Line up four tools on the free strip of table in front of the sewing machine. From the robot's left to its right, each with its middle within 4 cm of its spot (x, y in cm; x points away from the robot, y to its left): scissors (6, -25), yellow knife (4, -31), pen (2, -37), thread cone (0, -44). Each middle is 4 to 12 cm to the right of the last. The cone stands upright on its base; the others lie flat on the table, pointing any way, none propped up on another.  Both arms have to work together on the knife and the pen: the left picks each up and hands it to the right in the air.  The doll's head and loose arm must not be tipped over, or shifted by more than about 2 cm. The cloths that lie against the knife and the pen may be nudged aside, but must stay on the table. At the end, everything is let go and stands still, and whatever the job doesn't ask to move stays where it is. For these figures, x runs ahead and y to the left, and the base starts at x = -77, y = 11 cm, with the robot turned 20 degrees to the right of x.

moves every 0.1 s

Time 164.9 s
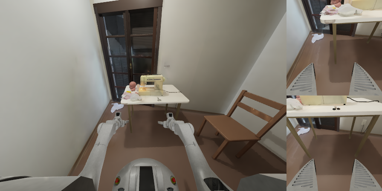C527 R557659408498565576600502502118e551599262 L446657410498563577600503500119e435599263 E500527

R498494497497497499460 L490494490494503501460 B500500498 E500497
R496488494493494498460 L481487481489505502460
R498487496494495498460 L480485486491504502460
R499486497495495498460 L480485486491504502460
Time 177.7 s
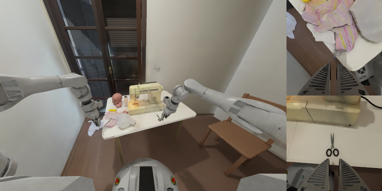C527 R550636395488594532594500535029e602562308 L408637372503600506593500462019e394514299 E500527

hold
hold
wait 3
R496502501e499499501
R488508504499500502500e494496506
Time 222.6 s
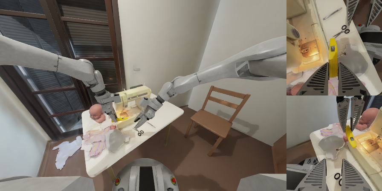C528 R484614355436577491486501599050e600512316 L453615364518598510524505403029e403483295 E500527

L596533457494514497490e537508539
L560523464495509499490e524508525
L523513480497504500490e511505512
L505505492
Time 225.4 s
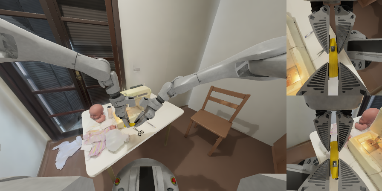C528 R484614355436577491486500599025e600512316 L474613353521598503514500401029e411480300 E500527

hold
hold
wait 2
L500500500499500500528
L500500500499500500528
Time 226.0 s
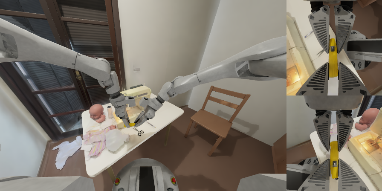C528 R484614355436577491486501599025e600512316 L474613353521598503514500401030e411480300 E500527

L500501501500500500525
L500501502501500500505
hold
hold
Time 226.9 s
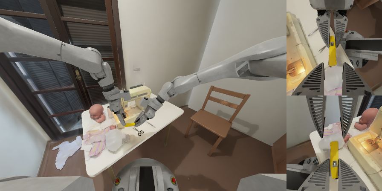C528 R484614355436577491486500599025e600512316 L466601351523597502516499401062e404477290 E500527

L460464505503492490507
L462462506503493489500
L462462506504493489500
L462462507505492489500
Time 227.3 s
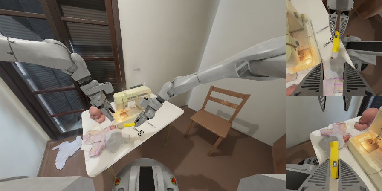C528 R484614355436577491486500599025e600512316 L448589351535593507525498403065e389483272 E500527

L479474507504495493500
L496486507503498497500e497501491
L500496503e502495499
L500496503
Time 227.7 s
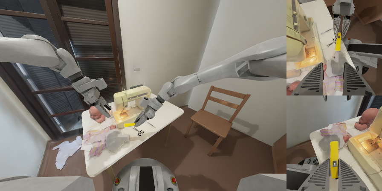C528 R484614355436577491486500599025e600512316 L445585352539592511528499404065e385487266 E500527

L500497502
L500498502
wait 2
R507506504500508500490
R514512509500515500490
R519514510500518500490
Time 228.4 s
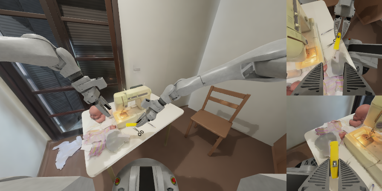C528 R488618358436577500500500600025e604513313 L445584352539591511528500404065e385486266 E500527

R519513511500518500490
R519514510500518500490
R519514510500518500490
R518516509499518500490
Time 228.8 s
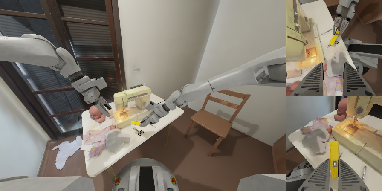C528 R494622363437576516523499597025e610515308 L445584352539591511528500404065e385486266 E500527

R517518509499517500490
R516521510499517500490
R514523511499518500490
R511525512499518501490
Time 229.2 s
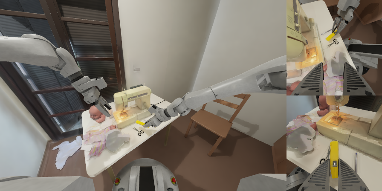C528 R502631370445577533551499586025e613522306 L445584352539591511528500404065e385486266 E500527

R508526512499517501490
R504530511499514501490
R500534510499510501490
R499529507499507501490
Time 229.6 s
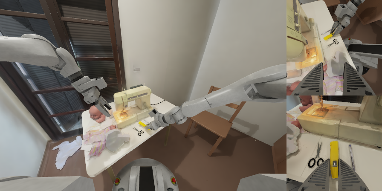C528 R505643375452577542566500575025e611529308 L445584352539591511528500404065e385486266 E500527

R498515502500503501514
R497504499500501501511
R497500500500500500510
R498500500
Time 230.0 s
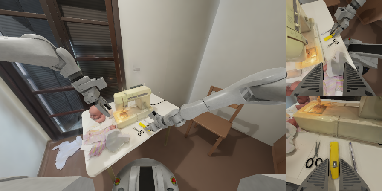C528 R504645375452576543567500574033e610532309 L445584352539591511528500404065e385486266 E500527

hold
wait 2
R505486494
R511472488
R523466486501499500500
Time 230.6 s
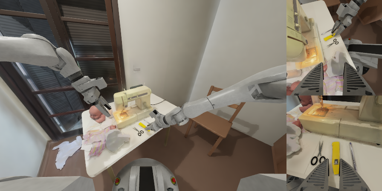C528 R506641372452577542567501575033e613529307 L445584352539591511528500404065e385486266 E500527

R532467485501497500500
R534466485501496500500
R534464487502496501500
R534464488502496501500
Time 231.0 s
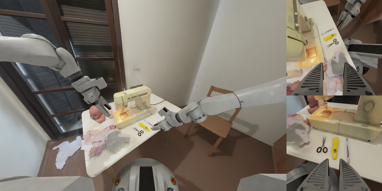C528 R521629362449577538561501579033e626522289 L445584352539591511528500404065e385486266 E500527

R534464488502496500500
R519474497
R505485506
R500495503
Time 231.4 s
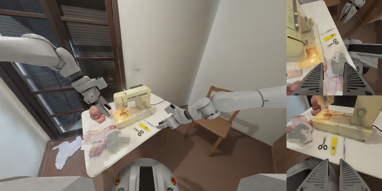C528 R527622360448577538559500581033e631523277 L445584352539591511528500404065e385486266 E500527

R501498501
hold
hold
hold
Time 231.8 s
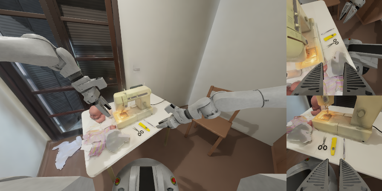C528 R527621360448576538559500581033e631523277 L445584352539591511528500404065e385486266 E500527

hold
L501502503500500499500e500501501
L503507512501497496500e500504505
L505515524502493493500e499507508
L503522535503488490500e498511512
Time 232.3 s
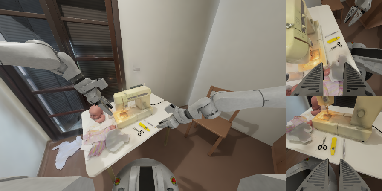C528 R528621360448576538559500581033e631523277 L447587360545588517535500406065e385488268 E500527

L497528544504484488500e498515513
L488531552505480488500e498517515
L475534557505476489500e498519515
L461538556505473491500e498520514
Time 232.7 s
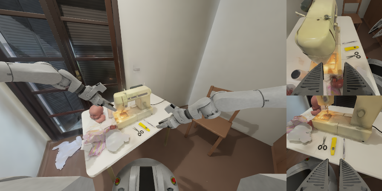C528 R528621360448576538559500581033e631523277 L440598383550577539562500422065e384494274 E500527

L447541550504471494500e498520512
L440538542503472496500e498519510
L439535531502475498500e498517508
L448531519502481499500e499513506
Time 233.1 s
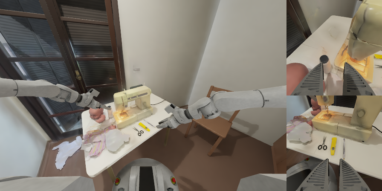C528 R528621360448576538559500581033e631523277 L416611400535572560587500450065e384501277 E500527

L467521508501489500500e499508504
L486509502500496500500e500504501
L498503500
hold
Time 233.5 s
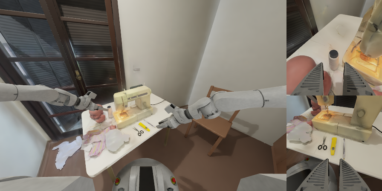C528 R528621360448576538559500581033e631523277 L410615401530572563590500456065e384503279 E500527

hold
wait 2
L501502503e501501504
L502508512502499500500e505503515
L506519520503499499500e511507527
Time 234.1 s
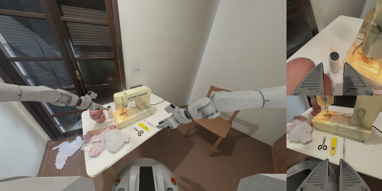C528 R528621360448576538559500581033e631523277 L411616406531570565590500457065e385504282 E500527

L512525524503500499500e514513535
L515530520502501499500e515516533
L513527511501501499500e511515524
L506516502e505508511
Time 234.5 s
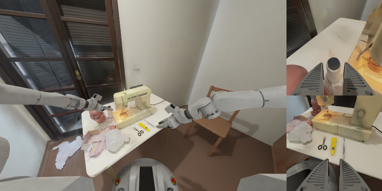C528 R528621360448576538559500581033e631523277 L416623413532567567590500456065e389508292 E500527

L501507499
hold
hold
hold
hold
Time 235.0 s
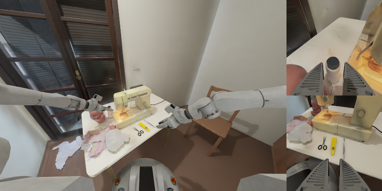C528 R528621360448576538559500581033e631523277 L416624413532567567590500456065e390508293 E500527

L500501499500500500460
L500501499500500500460
L500500500500500500460
L500500500500500500463
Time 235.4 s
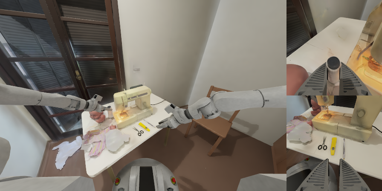C528 R528621360448576538559500581033e631523277 L416624413532567567590500456038e390508293 E500527

L500500499499500500463
L500500500499500500463
hold
hold
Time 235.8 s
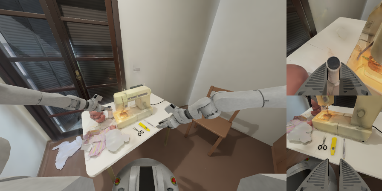C528 R528621360448576538559500581033e631523277 L416624413532567567590500456038e390508293 E500527

hold
hold
L500488499
L500475499
L491464490498504502490
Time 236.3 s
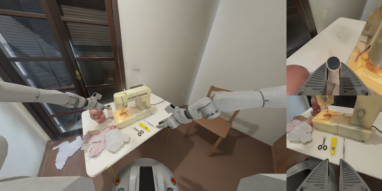C528 R528621360448576538559500581033e631523277 L416621413532568566590499457038e389506291 E500527

L481462478495508504490
L492459473495510505490
L506457472496511506490
L520459470495513507490
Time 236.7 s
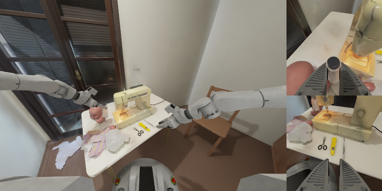C528 R528621360448576538559500581033e631523277 L414607398536577552582501443038e387496280 E500527

L524460471495513507490e497482477
L526463470496513508490e497485479
L525470465495512507490
L525467466495512507490
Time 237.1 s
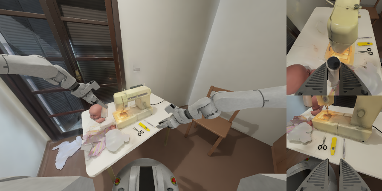C528 R528621360448576538559500581033e631523277 L423596385536584540572502431037e387489274 E500527

L523466468495512508490
L523467467495513508490
L523468466494513509490e510479493
L523468467495513509490e511480494
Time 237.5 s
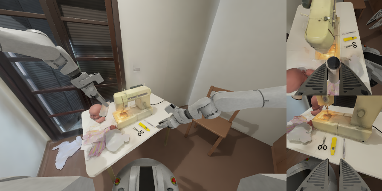C528 R528621360448576538559500581033e631523277 L435581370532591525557503418037e392477270 E500527

L522474463494512508490
L522471465494513508490
L522469467494513508490
L512483481497508506490
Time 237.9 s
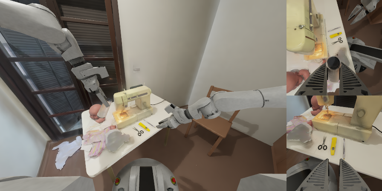C528 R528621360448576538559500581033e631523277 L444570356527596511542499409037e399468269 E500527

L502495496500503503490
hold
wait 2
L502502503e501500501
L511508510502503499490e505499509
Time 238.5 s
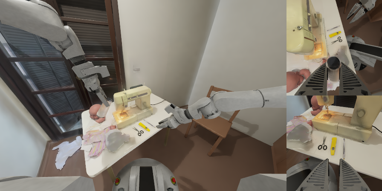C528 R528621360448576538559500581033e631523277 L445570356525596511541500409037e401467270 E500527

L524519518503505498490e512498520
L538529526503506496490e519499531
L551537532504506494490e525502541
L565544536505506492490e529508548
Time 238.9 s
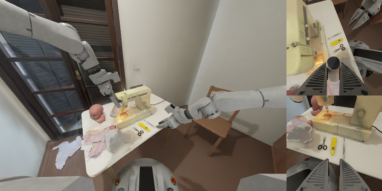C528 R528621360448576538559500581033e631523277 L458579366531594515535503406037e407466279 E500527

L578548537505505489490e534514553
L587552536505502486490e537522556
L591552535506499485490e539529555
L591550531505495484490e540535551
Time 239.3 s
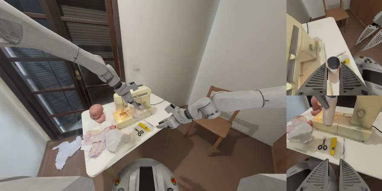C528 R528621360448576538559500581033e631523277 L496599385550583525536507407037e422475303 E500527

L585548526504492484490e539540546
L575545522503490485490e537542539
L563540518502489487490e534542532
L550533513501490489490e528537523
